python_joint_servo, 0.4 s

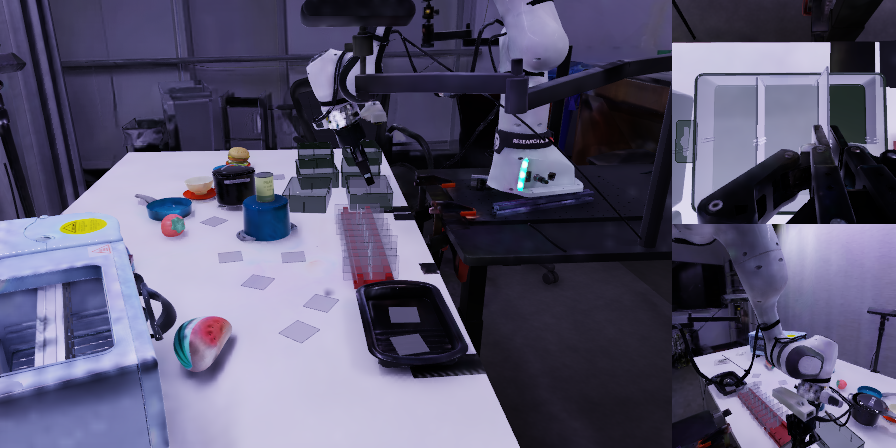R joints -4 19 -10 -142 -5 141 -10, 347 -112 70, -39 -2 -92, -1 100 -2, 7. Camera 500 1313 534, -4 -92 -38, -100 5 0
arm.servo_j([-0.076, 0.335, -0.168, -2.484, -0.087, 2.452, -0.169])
arm.gripper.move(0.007)

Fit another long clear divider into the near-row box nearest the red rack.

arm.servo_j([-0.080, 0.337, -0.166, -2.490, -0.081, 2.476, -0.172])
arm.gripper.move(0.000)
